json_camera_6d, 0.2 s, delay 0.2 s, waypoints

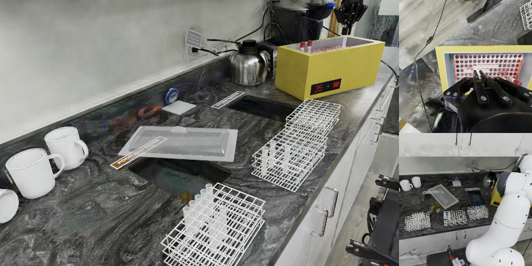R 539 -373 1002, 7 87 49, -94 23 -27, 12. Camera 414, -7 -87 -49
{"arm": {"position": [0.539, -0.373, 1.002], "rotation": [0.347, 0.436, -0.830, -0.935, 0.227, -0.272], "gripper": 0.012}}

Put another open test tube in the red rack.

{"arm": {"position": [0.538, -0.371, 1.005], "rotation": [0.356, 0.438, -0.825, -0.932, 0.230, -0.280], "gripper": 0.000}}
